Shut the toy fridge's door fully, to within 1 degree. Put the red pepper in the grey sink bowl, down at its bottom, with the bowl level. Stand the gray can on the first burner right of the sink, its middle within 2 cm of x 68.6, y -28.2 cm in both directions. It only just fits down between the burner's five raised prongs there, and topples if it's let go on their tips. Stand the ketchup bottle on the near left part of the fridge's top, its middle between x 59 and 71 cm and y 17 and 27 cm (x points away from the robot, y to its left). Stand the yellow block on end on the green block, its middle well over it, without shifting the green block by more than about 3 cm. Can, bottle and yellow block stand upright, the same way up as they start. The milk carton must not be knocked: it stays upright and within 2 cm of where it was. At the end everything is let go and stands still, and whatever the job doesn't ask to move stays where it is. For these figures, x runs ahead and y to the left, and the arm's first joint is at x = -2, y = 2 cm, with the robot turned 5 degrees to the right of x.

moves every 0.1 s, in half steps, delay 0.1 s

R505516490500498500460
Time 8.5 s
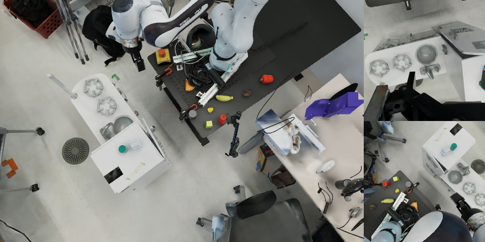C578 R449771374496599488541490409087e563692425

R507532482502496500460
R512562465502492502460
R515586453502490502460
R519614437504486504460
R524632427504486504460
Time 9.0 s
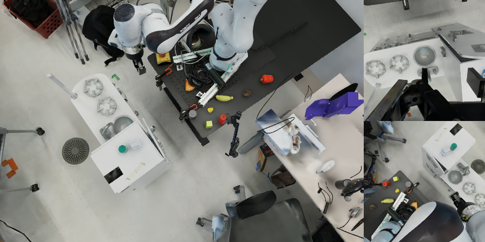C578 R450779370497599489545492411051e561691423

R524644419504484506460
R527652415502484508462
R527654413501486510471
R527654411499486510480
R527652411499486510490
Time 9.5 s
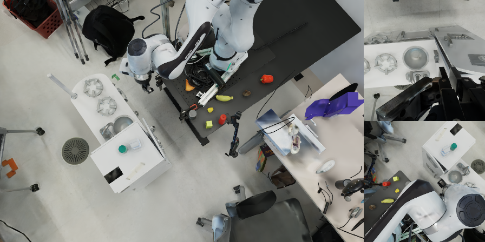C578 R454805354494599491555496416005e551691416

R527652413499486510500
R525652415497486510500
R523652415497486512500
R514640419495488512500
R506628422495490510500
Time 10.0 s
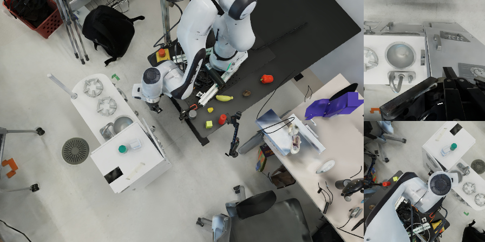C578 R459833337488599489563499422000e536695401

R484598431496494508500
R461570436498498506500
R447538447
R442518457
R444506463
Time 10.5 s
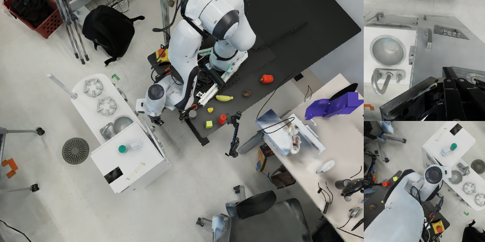C578 R457849325486598486566499425000e522703388

R450502467
R455502472
R459502476
R473502487
R482504497
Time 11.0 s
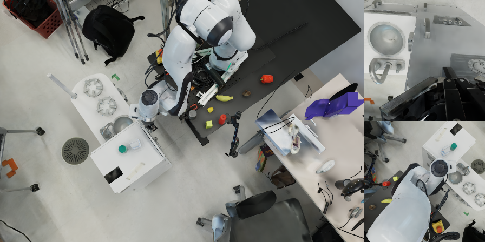C578 R449849319484598485566499424000e518706385

R490502501
R490498501
R490498501
R490498501
R490498501
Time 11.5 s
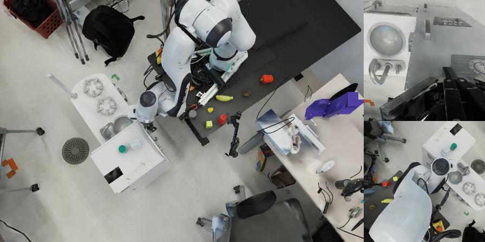C578 R449849319485598486565499424000e518707384

R490498501
R490498501
R490498499
R492496500
R492496498
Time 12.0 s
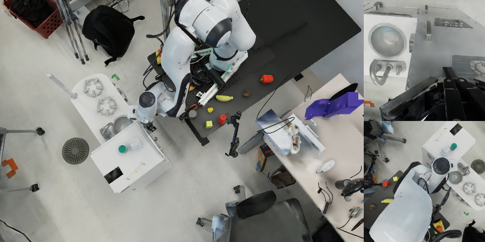C578 R448849319485598487566500425000e517707384

R508490508498498502540
R521484519498496500540
R550474531500486496540
R578462544500476492540
R623452553503460484537
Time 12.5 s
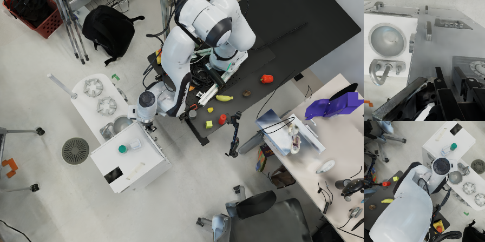C578 R449849320486598487568500427024e518706386

R659444561503448480529
R685442560503434478520
R699442559501424480511
R703448559497416484500
R701454561491412487500
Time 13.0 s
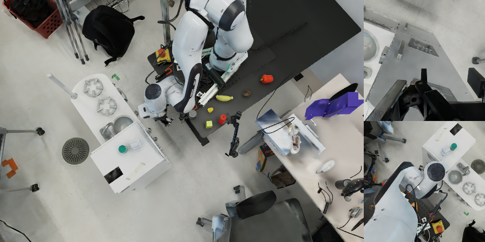C578 R473841323504599485589490456057e529698395

R699462563486410493500
R693466564482408497500
R693470562476406501500
R691472560472404504500
R687478560466404506500
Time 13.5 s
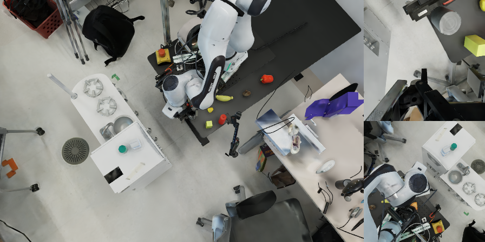C578 R508836327521596481597481514057e548692403

R683484562462406508500
R665496559462412508500
R649508556464420508500
R610528544470438506500
R578544532476456505500
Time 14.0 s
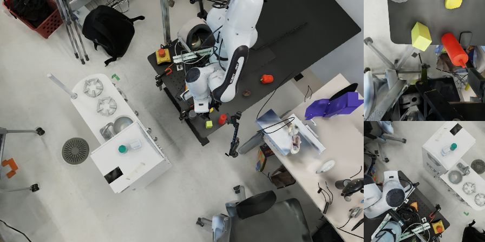C578 R540835331533591475573492568057e562691413

R541550524486474505500
R517554519494484506500
R503544518498492506500
R497532516500498506500
R493520512
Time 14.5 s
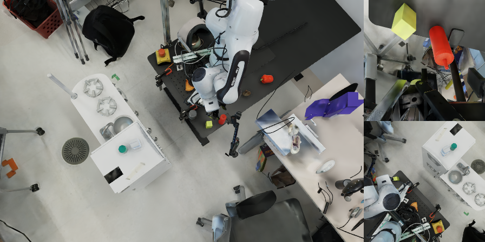C578 R549841332537589474561498579057e559691410

R493512512
R493508514498502506500
R493508516498502506500
R495508518
R495508518
